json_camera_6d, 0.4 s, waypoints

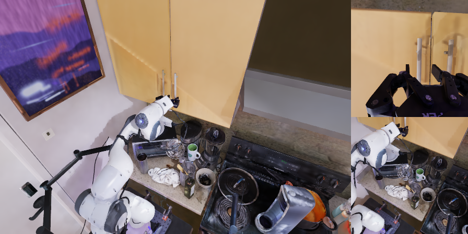R -14 -115 1080, 41 -39 83, -91 -27 32, 50. Camera 1354, 0 -75 -66
{"arm": {"position": [-0.014, -0.115, 1.080], "rotation": [-0.101, 0.879, 0.466, -0.909, -0.273, 0.316], "gripper": 0.050}}

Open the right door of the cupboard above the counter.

{"arm": {"position": [-0.001, -0.136, 1.108], "rotation": [-0.102, 0.876, 0.472, -0.909, -0.275, 0.314], "gripper": 0.010}}
